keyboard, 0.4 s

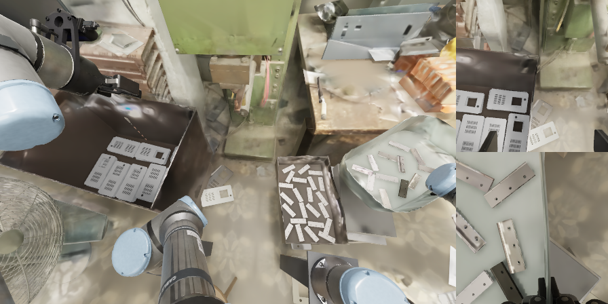R 632 652 151, 5 98 20, 50 15 -85, 6. L -308 330 361, 8 87 48, 99 0 -15, 88. Camera 760, -8 88 46, 100 9 0

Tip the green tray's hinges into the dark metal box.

R> a4 f8 s9 e2 x6
